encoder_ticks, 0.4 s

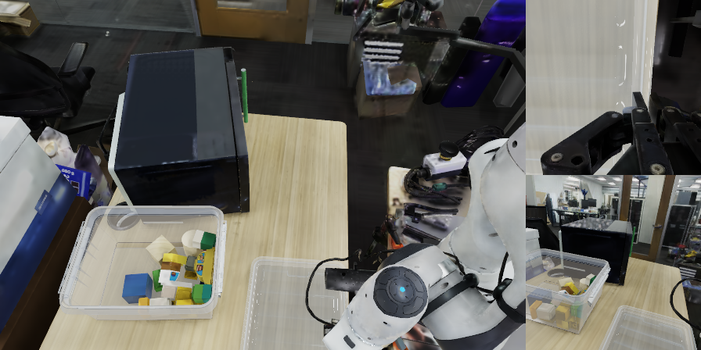R joints 23 -4 20 -169 2 166 -53, 247 217 35, 2 -1 -100, -100 -8 -2, 10. Camera 396 413 849, 11 -59 -80, -98 -18 0
2305,2000,2277,127,2071,3941,1443,10

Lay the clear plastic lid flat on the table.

2285,2063,2272,164,2020,3956,1481,0
